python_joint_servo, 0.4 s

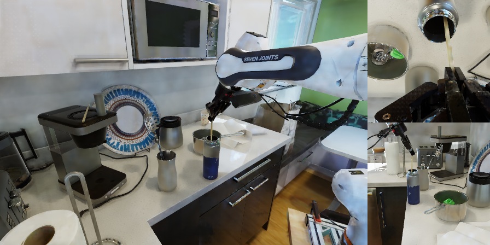R joints 98 45 -127 -128 45 122 -21, 526 -146 298, 42 -19 -89, 44 90 2, 6. Camera 324 543 550, 41 -84 -36, -90 -43 -1
arm.servo_j([1.705, 0.780, -2.214, -2.228, 0.786, 2.132, -0.359])
arm.gripper.move(0.006)

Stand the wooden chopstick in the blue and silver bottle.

arm.servo_j([1.682, 0.759, -2.126, -2.302, 0.820, 2.257, -0.393])
arm.gripper.move(0.000)
